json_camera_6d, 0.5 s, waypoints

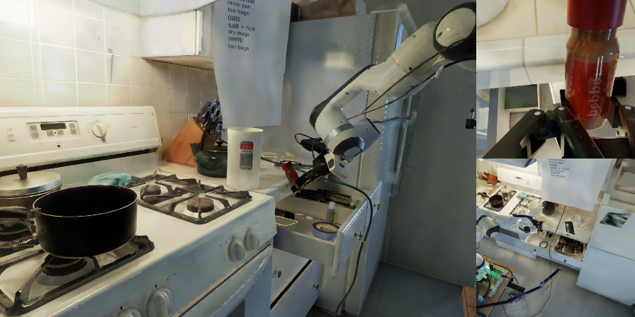R 218 108 1112, -58 61 54, 62 -11 78, 40. Camera 317, 5 -98 -20
{"arm": {"position": [0.218, 0.108, 1.112], "rotation": [-0.533, -0.787, 0.312, 0.615, -0.106, 0.781], "gripper": 0.040}}

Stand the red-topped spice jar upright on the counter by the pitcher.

{"arm": {"position": [0.184, 0.042, 1.123], "rotation": [-0.254, -0.966, 0.039, 0.603, -0.127, 0.787], "gripper": 0.000}}
